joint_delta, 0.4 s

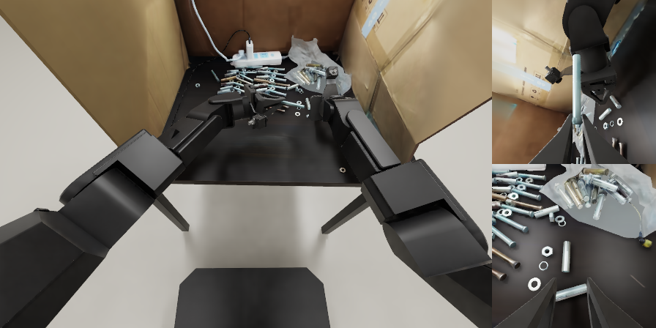R joints -29 12 22 -63 -21 -10 38, 725 -205 48, 76 4 -65, 6 -100 0, 31. L joints 39 -7 -46 52 -43 -8 46, 655 -71 132, 26 -97 -3, -39 -7 -92, 9. Torso joints 60. Base. Camera 220 25 555, 50 0 -87, -1 -100 0

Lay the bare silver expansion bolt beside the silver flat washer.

R579546489369495504529501 L493491509566536378386491 B500500500
